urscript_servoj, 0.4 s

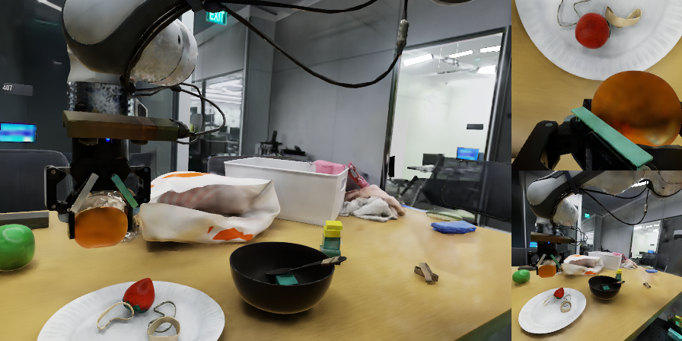R joints 25 15 -2 -104 -1 119 37, 575 249 109, -1 1 -100, 23 97 1, 72. Camera 97 478 279, 62 -77 -13, -77 -63 6
servoj([0.4388, 0.2674, -0.0344, -1.8155, -0.0130, 2.0841, 0.6381])
rq_move(37)

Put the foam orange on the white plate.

servoj([0.5251, 0.0949, -0.0325, -2.0455, -0.0211, 2.1360, 1.0889])
rq_move(157)
